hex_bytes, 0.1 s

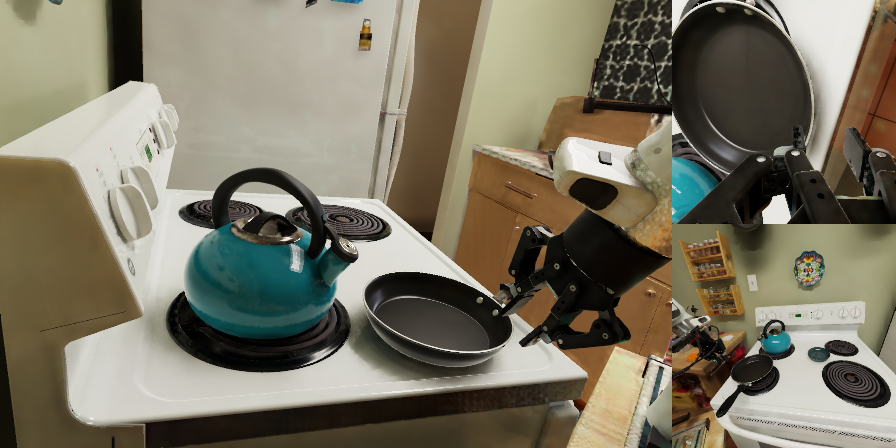R 238 236 432, -20 88 43, 39 47 -79, 35. Camera 370, 4 33 94, 99 -13 0

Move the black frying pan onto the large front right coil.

7FC8008B281280C7F799E
